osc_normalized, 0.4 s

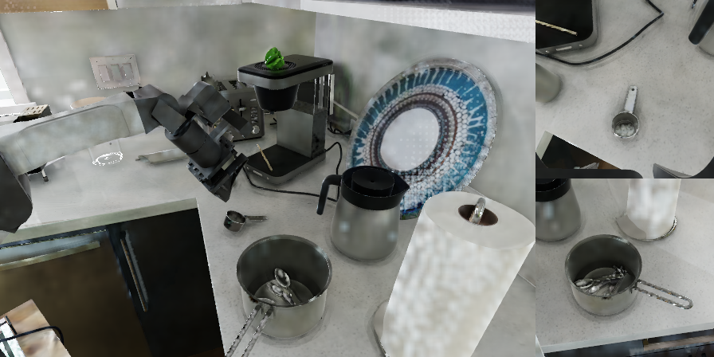R 519 195 150, 49 32 -81, 35 -92 -15, 60. Camera 461 -413 540, 24 82 -52, 96 -29 -2

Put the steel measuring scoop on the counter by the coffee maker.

[-0.002, -0.004, 0.000, 0.000, 0.000, 0.000, -0.61]
